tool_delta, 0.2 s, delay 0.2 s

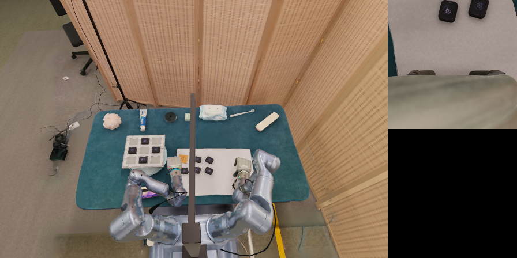R 227 1204 474, -46 88 10, 22 0 98, 53, tips -21 89 125, -35 131 145, -32 80 87, -47 77 77, -62 78 66. L -105 1211 486, 18 98 3, -13 -1 99, 48, tips 1 86 125, 17 130 143, 24 77 98, 36 78 78, 52 78 69. Camera 1287, -1 85 53, 100 1 0

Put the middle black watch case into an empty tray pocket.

R500500500500500500508t500501500i500499500 L484504523499501499506t500501499i500499500
